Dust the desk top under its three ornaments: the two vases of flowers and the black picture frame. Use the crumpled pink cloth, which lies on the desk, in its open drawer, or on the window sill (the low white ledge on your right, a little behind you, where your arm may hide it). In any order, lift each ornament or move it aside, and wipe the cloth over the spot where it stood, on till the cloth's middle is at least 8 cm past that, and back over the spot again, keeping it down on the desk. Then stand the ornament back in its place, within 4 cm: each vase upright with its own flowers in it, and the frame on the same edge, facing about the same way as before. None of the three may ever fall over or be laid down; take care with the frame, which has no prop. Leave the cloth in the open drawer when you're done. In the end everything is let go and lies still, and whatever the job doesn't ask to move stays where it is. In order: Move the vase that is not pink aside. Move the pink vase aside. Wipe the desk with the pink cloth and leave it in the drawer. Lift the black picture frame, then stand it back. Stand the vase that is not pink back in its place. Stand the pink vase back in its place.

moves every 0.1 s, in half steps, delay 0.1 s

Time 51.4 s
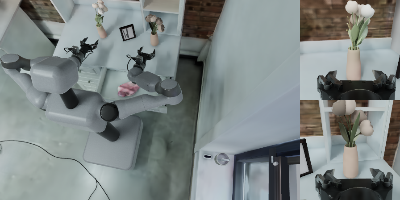C570 R470821477524533591597501474087e510752355 L364820499526531591596500473088e260765410

hold
hold
hold
hold
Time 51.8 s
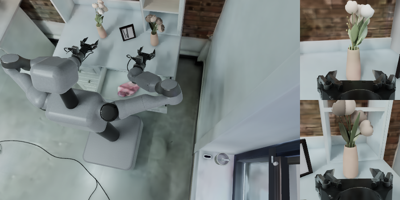C570 R471821477524533591597502474087e510752355 L364820499526531591596500473088e260765410

hold
hold
hold
hold
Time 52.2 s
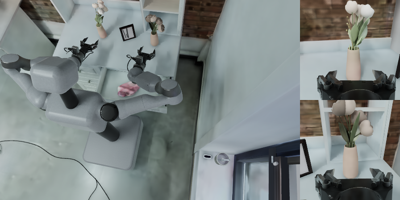C570 R471821477524533591597502474087e510752355 L364820499526531591596500473088e260765410

hold
hold
hold
hold
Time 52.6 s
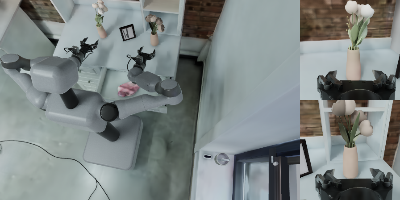C570 R471821477524533591596502474087e510752355 L364820499526531591596500473088e260765410

done
